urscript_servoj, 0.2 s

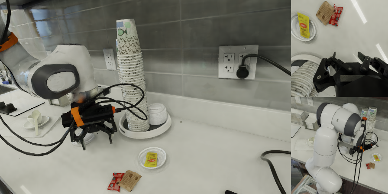R joints -16 11 11 -146 -7 156 -54, 454 -31 46, -1 -2 -100, -82 57 0, 89. Camera 215 -515 423, 67 64 -39, 65 -75 -11
servoj([-0.2838, 0.1862, 0.2005, -2.5427, -0.1145, 2.7259, -0.9370])
rq_move(0)

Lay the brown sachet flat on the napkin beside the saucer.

servoj([-0.3930, 0.1758, 0.2175, -2.5269, -0.0673, 2.6960, -1.2759])
